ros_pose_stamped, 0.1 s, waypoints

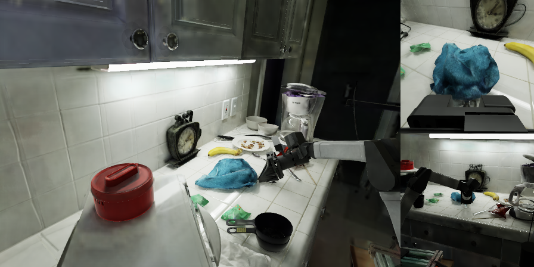R 493 -227 11, 81 37 -46, 40 -91 -3, 12. Camera 271 577 507, 51 -78 -36, -83 -56 3
pose: {position: {x: 0.4925, y: -0.2269, z: 0.0112}, orientation: {x: -0.838, y: -0.168, z: -0.505, w: 0.120}}
gripper: {position: 0.0122}

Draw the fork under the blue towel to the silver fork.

pose: {position: {x: 0.4919, y: -0.2267, z: 0.0132}, orientation: {x: -0.836, y: -0.173, z: -0.506, w: 0.123}}
gripper: {position: 0.0000}
